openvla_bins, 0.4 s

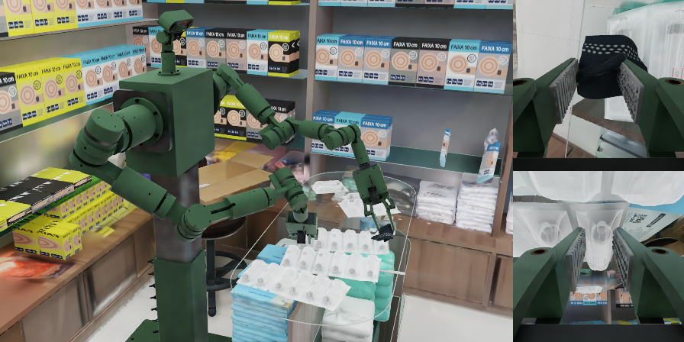R 163 233 1781, 13 43 90, -98 -7 17, 26. L 438 191 1773, 34 93 10, -91 30 28, 37. Base. Camera 858, 0 -94 -34

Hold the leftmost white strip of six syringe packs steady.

128 128 128 128 128 128 62 121 87 122 128 128 128 92 128 128 128
